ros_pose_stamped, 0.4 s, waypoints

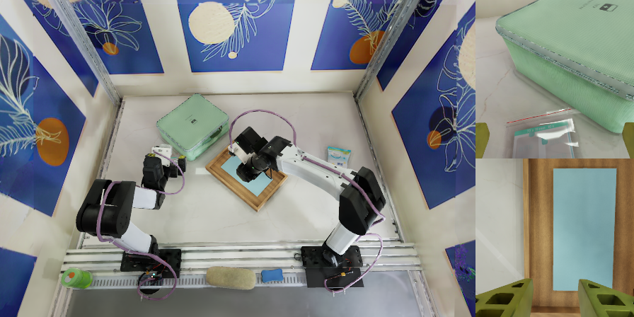R 273 -26 144, 26 28 -92, 73 -68 0, 30. L 378 277 79, 91 -4 -41, -8 -99 -9, 93. Camera -152 -2 965, 50 1 -86, -2 -100 -2
right_pose: {position: {x: 0.2725, y: -0.0258, z: 0.1443}, orientation: {x: -0.899, y: -0.393, z: -0.177, w: 0.080}}
right_gripper: {position: 0.0299}
left_pose: {position: {x: 0.3784, y: 0.2774, z: 0.0790}, orientation: {x: -0.839, y: 0.057, z: -0.541, w: 0.016}}
left_gripper: {position: 0.0929}

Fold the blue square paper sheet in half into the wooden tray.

right_pose: {position: {x: 0.2713, y: -0.0270, z: 0.1503}, orientation: {x: -0.898, y: -0.393, z: -0.180, w: 0.081}}
right_gripper: {position: 0.0301}
left_pose: {position: {x: 0.3785, y: 0.2774, z: 0.0792}, orientation: {x: -0.839, y: 0.057, z: -0.541, w: 0.016}}
left_gripper: {position: 0.0930}
